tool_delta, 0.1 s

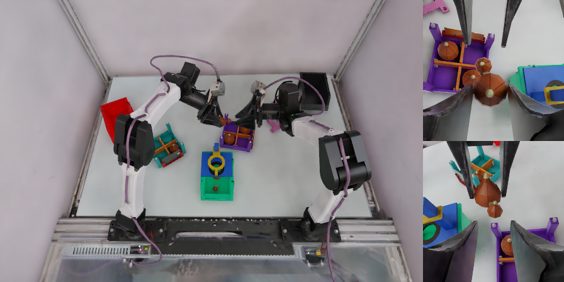R 77 781 542, -97 17 15, 18 21 96, 38. L 11 787 544, 87 46 -20, -11 -21 -97, 39. Camera 968, -2 87 50, 100 3 0

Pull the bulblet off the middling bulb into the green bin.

R499501515500501498501 L500500500500500500461
